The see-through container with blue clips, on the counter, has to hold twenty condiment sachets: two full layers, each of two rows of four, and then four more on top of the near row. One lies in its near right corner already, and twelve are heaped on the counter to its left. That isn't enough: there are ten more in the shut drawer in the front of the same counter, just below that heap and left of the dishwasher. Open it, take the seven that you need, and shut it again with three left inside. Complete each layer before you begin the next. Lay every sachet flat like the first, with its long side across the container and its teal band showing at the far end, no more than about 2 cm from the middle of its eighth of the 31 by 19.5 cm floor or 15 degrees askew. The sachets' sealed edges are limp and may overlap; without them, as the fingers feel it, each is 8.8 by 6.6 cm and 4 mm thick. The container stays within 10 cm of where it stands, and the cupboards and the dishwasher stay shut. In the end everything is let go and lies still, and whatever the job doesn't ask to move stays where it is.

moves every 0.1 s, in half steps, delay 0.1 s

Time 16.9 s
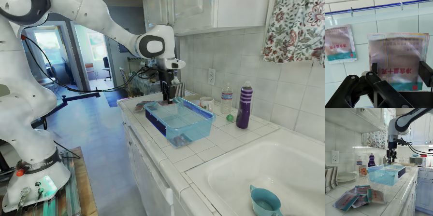C523 R502572438499600501466499594065e402468383

R547524441500478507490
R534546454499488503490
R522570465498494501490
R514590468
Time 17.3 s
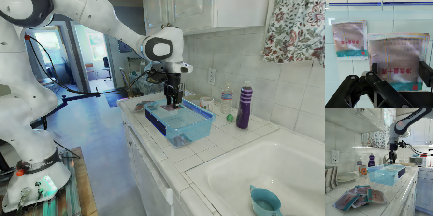C523 R506576430495600503457495590065e407469380

R513580474497498495490
R506588477497498495490
R501588480495498493490
R499590481495498493490
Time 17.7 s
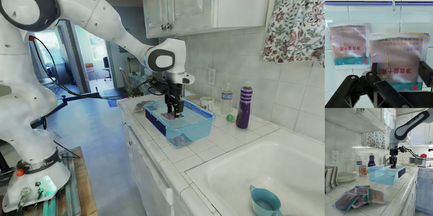C523 R506587428493600504457494590065e412472378

R499584484494498492490
R501562487494500492490
R503554491494500492490
R504546492494502492490
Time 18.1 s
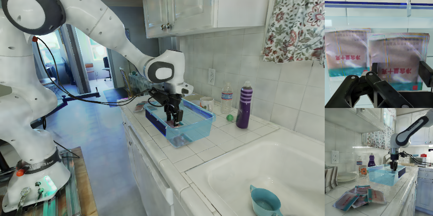C523 R504597427493600504455493589065e415474377

R506544491494502492490
R504542492494504495490
R506540491494504495490
R507538493495502493490
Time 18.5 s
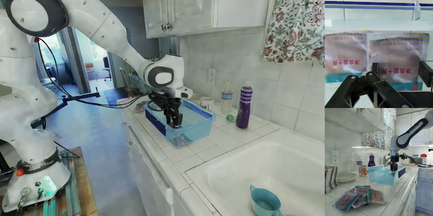C523 R504601426493600504455494589065e417475377

R508536494494502492490
R505536494494502492490
R505532494494502492490
R505526494495502493490
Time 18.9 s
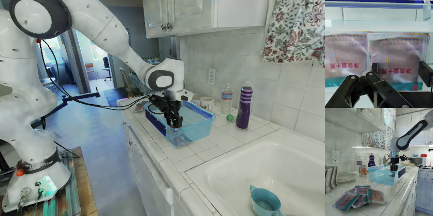C523 R504604426493600503455494589065e418476377

R507520493495504493490
R507518493495504493490
R507516493494502492490
R508516494494502492490
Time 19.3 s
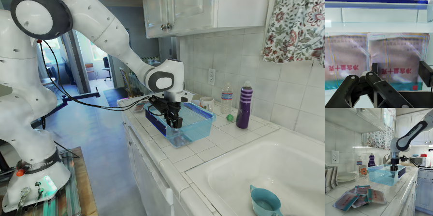C523 R504605426493600503455494589065e419476377

R504514495497502495490
R501508497
R501504497
hold
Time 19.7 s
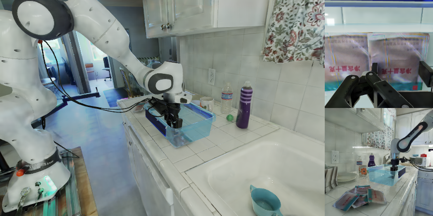C523 R504607426495600502456496590065e419477377

hold
hold
hold
R500498500500500500514
R500498500500500500507
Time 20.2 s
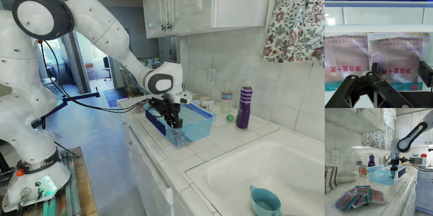C523 R504607425496600502456497590065e419477377

R500498500500500500507
hold
hold
hold
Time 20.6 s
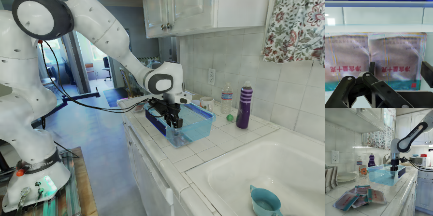C523 R504607425496600502456497590071e419476377

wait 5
R503482501
R503466501
R509426503
R512390504
R514358510
R514342513
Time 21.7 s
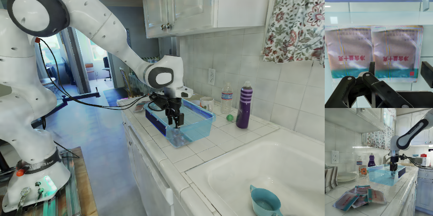C523 R507599425498600501457499590071e416474378

R495350535504492502516
R475366556506488501516
R452414572507482500514
R437452578508478497500
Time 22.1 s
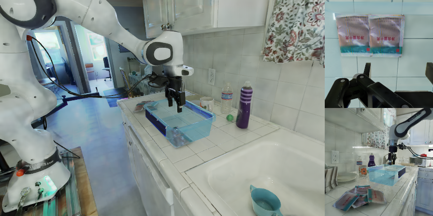C523 R508577431500600501455500589086e407470381

R429480576508476497500
R440498551506482498500
R444502549507480495500
R444502553507480493500
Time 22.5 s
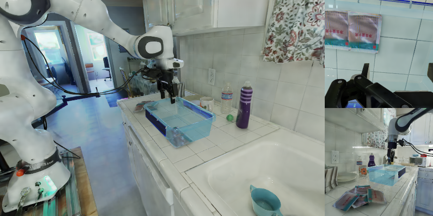C523 R501572442503600503446499584088e400467384

R438502565508476490500
R446500549507482493500
R445500550506482491500
R444498553506480491500
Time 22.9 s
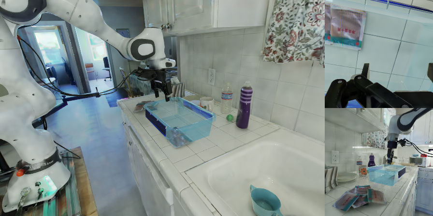C523 R494572451507600505439500579088e395466387

R440498564505478489500
R448500548504482492500
R448500551504482492500
R447500554506480491500
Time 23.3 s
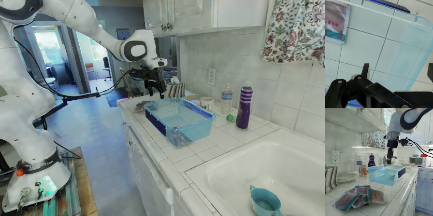C523 R486572461512599507432503573088e389465389

R440500564505478489500
R451500549504482492500
R449500550503482491500
R449498552503480491500
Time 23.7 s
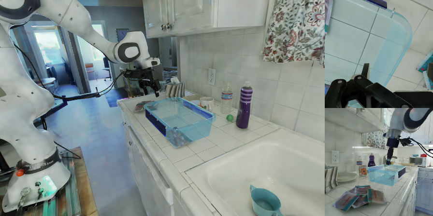C523 R479572470516598510426505567088e385464390

R442500564504478488500
R455500548502482492500
R454508546500482490500
R456514550501482487500
